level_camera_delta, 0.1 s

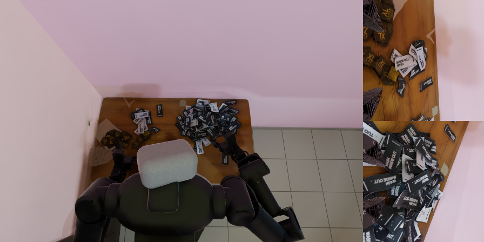R 211 1183 299, -35 67 66, 87 -3 50, 54. L -272 1152 237, 12 57 81, 99 -1 -14, 92. Camera 1268, 1 95 31, 100 -1 0

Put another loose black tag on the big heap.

R525510437501529503501
